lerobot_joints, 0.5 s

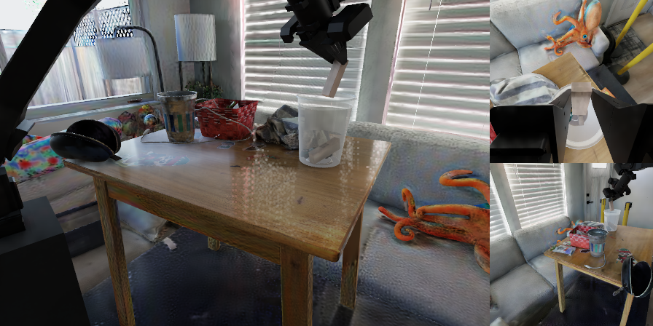R joints -15 129 130 -52 0 0, 561 -150 207, 61 -16 -77, -26 -96 0, 20. Camera 39 -481 229, 61 70 -37, 75 -66 -1
{"j1.pos": -15.0, "j2.pos": 128.6, "j3.pos": 130.2, "j4.pos": -52.0, "j5.pos": -0.1, "j6.pos": 0.3, "grip.pos": 23}

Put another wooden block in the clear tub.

{"j1.pos": -14.9, "j2.pos": 136.9, "j3.pos": 130.6, "j4.pos": -53.6, "j5.pos": -0.1, "j6.pos": 0.3, "grip.pos": 11}
